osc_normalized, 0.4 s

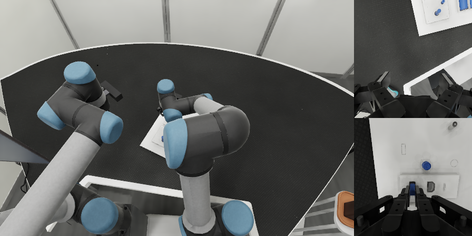R 513 26 46, 0 0 -100, -44 -90 0, 9. L 328 246 327, 0 0 -100, -67 -75 0, 85. Camera -84 -46 1051, 52 2 -86, 2 -100 -2

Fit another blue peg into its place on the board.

[0.000, 0.003, -0.019, 0.000, 0.000, 0.000, 1.00, 0.000, 0.000, 0.000, 0.000, 0.000, 0.000, -1.00]
